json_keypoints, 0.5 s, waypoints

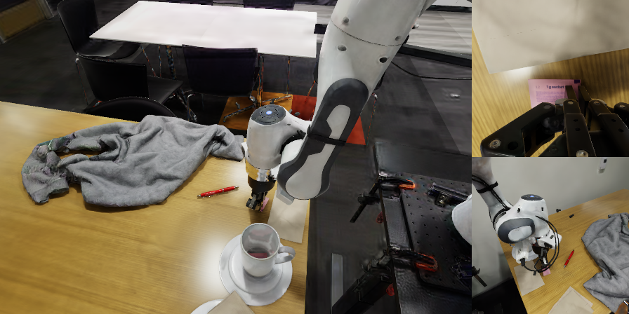R 515 -34 18, 0 0 -100, 26 97 0, 9. Camera 477 406 696, 16 -67 -73, -97 -23 -1
{"arm": {"points": [515.6, -34.0, 138.0, 511.8, -47.5, 18.0, 519.1, -19.9, 18.0]}}

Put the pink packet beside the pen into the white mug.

{"arm": {"points": [509.5, -2.6, 234.5, 507.8, -5.1, 114.1, 513.0, 14.5, 115.4]}}
